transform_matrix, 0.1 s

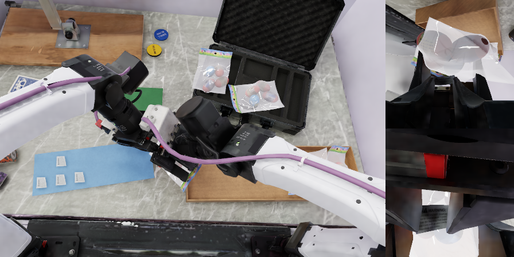R 211 -4 100, 21 61 -76, 94 -34 -1, 65. L 211 10 140, -27 -53 -81, 90 -44 -1, 25. Camera 13 4 707, 41 -9 -91, 0 -100 9
right matrix: 0.269 0.939 0.215 0.211 0.710 -0.344 0.614 -0.004 0.650 -0.013 -0.760 0.100; gripper: 0.065
left matrix: 0.346 0.899 -0.268 0.211 0.728 -0.438 -0.528 0.010 -0.592 -0.012 -0.806 0.140; gripper: 0.025

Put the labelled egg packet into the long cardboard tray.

right gripper: 0.058
left matrix: 0.345 0.900 -0.266 0.212 0.736 -0.436 -0.518 0.010 -0.582 -0.017 -0.813 0.137; gripper: 0.020
